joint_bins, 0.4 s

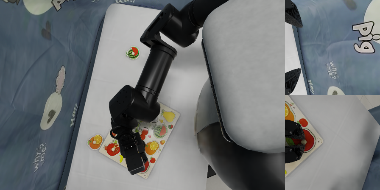R joints -37 -10 80 -93 9 35 57, 210 191 24, -30 51 -81, 86 51 0, 11. L joints 19 9 30 -154 -12 74 -54, 381 339 251, 80 -21 -56, -25 -97 0, 92. Camera 220 79 887, 3 -18 -98, -98 -17 0

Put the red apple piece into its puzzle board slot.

128 128 128 128 128 128 128 0 128 128 128 128 128 128 128 255
